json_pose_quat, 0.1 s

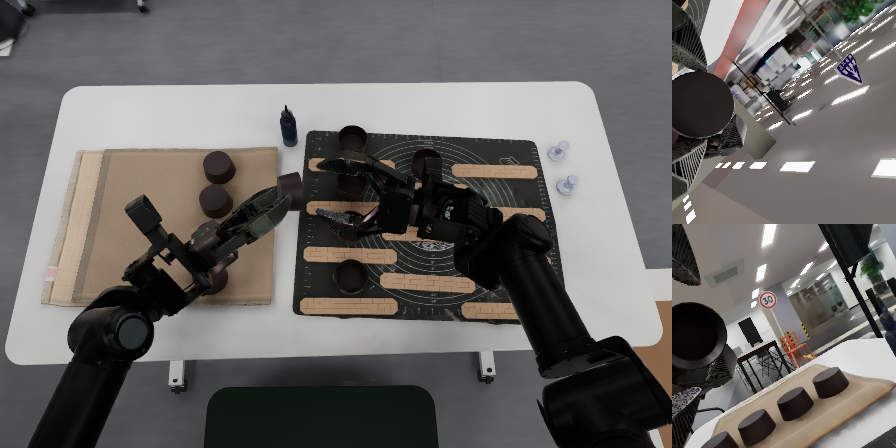R 487 18 183, 24 97 -9, -48 4 -87, 84. L 474 56 191, 55 -81 20, -63 -25 73, 58. Camera 152 -1 854, 38 -3 -93, -2 -100 2
{"right": {"position": [0.487, 0.018, 0.183], "rotation": [0.669, -0.688, 0.268, 0.085], "gripper": 0.084}, "left": {"position": [0.474, 0.056, 0.191], "rotation": [0.611, 0.633, -0.041, 0.474], "gripper": 0.058}}

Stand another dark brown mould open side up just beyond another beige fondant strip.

{"right": {"position": [0.485, 0.029, 0.181], "rotation": [0.669, -0.689, 0.268, 0.085]}, "left": {"position": [0.476, 0.044, 0.189], "gripper": 0.048}}
